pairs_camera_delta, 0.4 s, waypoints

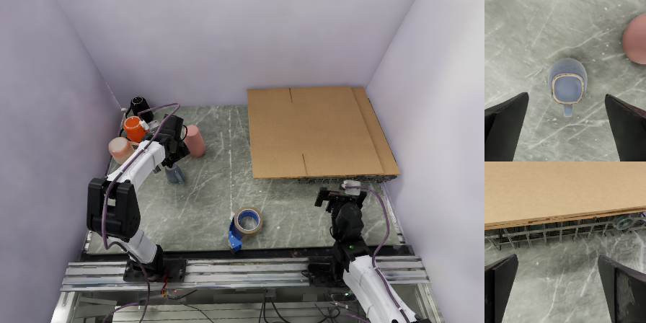R 329 103 942, 16 -74 66, 99 10 -13, 92. L -274 -2 1000, -36 6 93, 79 -51 34, 90. Camera 956, 0 -55 -83

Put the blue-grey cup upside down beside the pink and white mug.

L: position x=+19 y=+15 z=-12 rotation rx=+0.9 ry=-1.9 rz=+0.0 grip=+1
